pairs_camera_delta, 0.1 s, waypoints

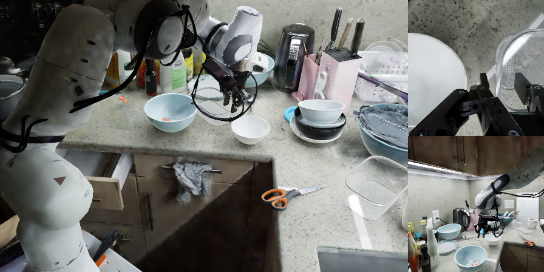R 88 -103 1262, -12 71 69, -58 -62 53, 34. Camera 766, 0 -80 -60

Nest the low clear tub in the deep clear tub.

position x=+3 y=+5 z=+18 rotation rx=+1.0 ry=+0.0 rz=-0.9 grip=-1
